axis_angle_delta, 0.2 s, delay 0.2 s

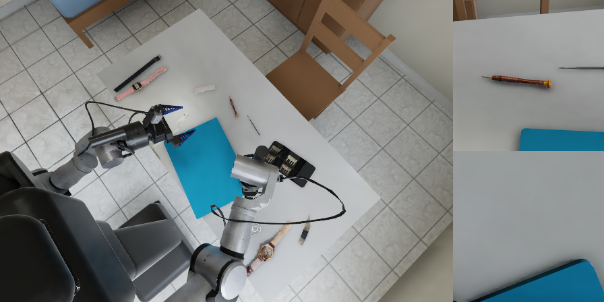R 468 -97 13, 5 -4 -100, -59 -81 0, 84. L 431 216 146, 94 -15 -29, -16 -99 2, 103. Camera 355 -120 892, 15 20 -97, 78 -62 -1

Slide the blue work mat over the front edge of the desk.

right position: -3.3 2.2 0.0; rotation: 0.46 0.58 -0.67 5.5; gripper: 8.4
left position: -1.5 -0.1 -0.6; rotation: -0.96 0.19 0.22 5.2; gripper: 10.3
